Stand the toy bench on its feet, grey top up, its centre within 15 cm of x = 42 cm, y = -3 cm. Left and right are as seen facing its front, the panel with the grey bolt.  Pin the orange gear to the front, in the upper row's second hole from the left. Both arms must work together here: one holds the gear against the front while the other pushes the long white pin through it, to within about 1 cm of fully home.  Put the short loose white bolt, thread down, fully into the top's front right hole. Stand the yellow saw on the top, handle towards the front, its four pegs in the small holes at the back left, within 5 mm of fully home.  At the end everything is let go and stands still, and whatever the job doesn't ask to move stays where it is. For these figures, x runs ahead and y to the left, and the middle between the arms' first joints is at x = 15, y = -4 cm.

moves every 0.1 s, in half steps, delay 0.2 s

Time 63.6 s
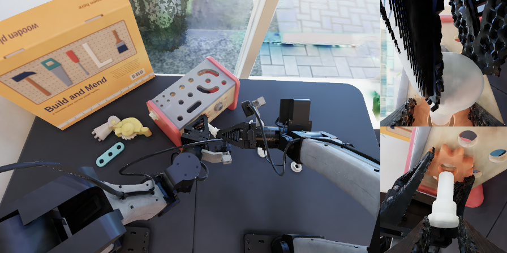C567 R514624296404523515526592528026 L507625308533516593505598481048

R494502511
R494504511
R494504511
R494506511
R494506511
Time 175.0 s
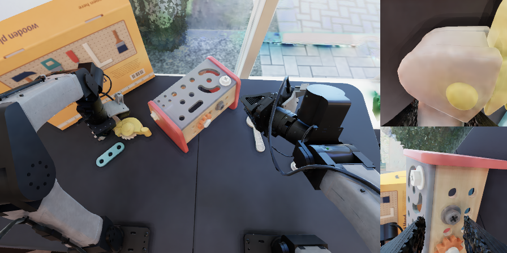C567 R532613316449548571541586471036 L421650311479597493568509428038

L502498501500500500464
L502498501500500500464
R480486497499486496500 L503484497
R460470492499472491500 L505470491
R445456489498460487500 L513448481
R433442491501450485500 L519424471
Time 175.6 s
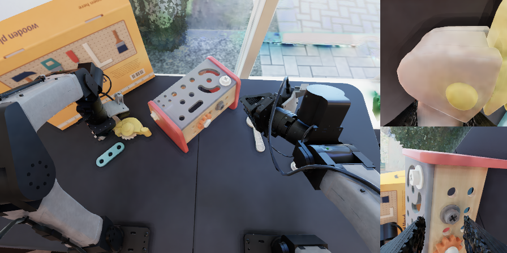C567 R532613316449550570542586470036 L421651311479597493569509428037

R431452486497446486500 L525400460501500498490
R430468477493446485500 L531386456505500498490
R449486477491458488500 L527408467505500498490
R449484475491458490500 L535418462511498487490
R449480477491458488500 L543422456516496478490
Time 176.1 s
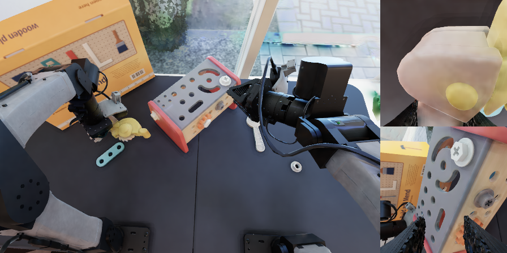C567 R521602315437553557554582483036 L424641306480598492568508427037

R456480482494464492500 L538434460516496480490
R452474479496460492500 L546438455520496473490
R451476476493458491500 L552448455520498467490
R457480483494464494500 L560446456525498460490
R470490483495474496500 L561438467530498458490
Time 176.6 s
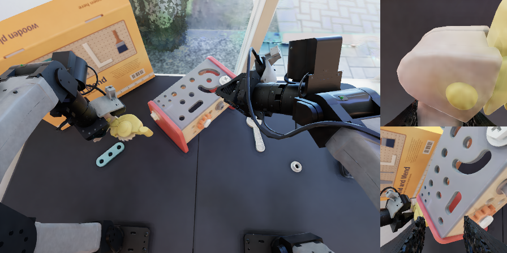C567 R514598313431559543562578492036 L430629302491600504569509428037

R487504483494484500500 L564438476533500455490
R490504488496488501500 L566440483532502452490
R489498494497490501500 L569440491534502453490
R489498496497492503500 L570438500537502452490
R490496499499492502500 L571436509538502452490
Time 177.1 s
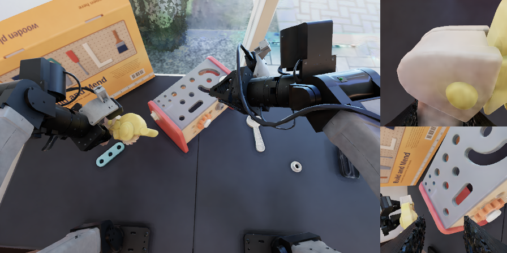C567 R510597311429562535565576497036 L439620297515597521571504430037

R492496499 L570432519541500451490
R496496501 L571428534544498450490
R498496499 L571426540545498450490
L570422547545498450490
L569418550545498450490
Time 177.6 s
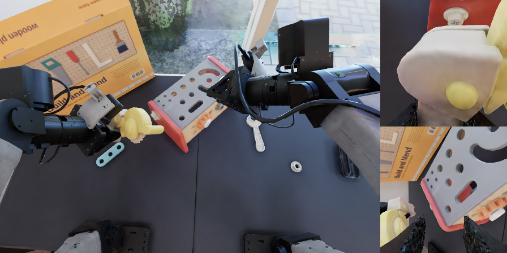C567 R509596311428561532565576499036 L450611297539585536571497429037

L566418553545498452490
L566418552543500456490
L563420550542502460490
L557420548541502462490
L551420548540500465490
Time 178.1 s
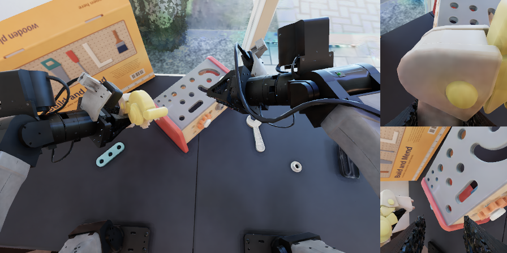C567 R509596311427561531564576499036 L459604304556566551572492431037

L548420545539500467490
L546418544539502469490
L544418543539502469490
L544420543538502471490
L542424543535504472490
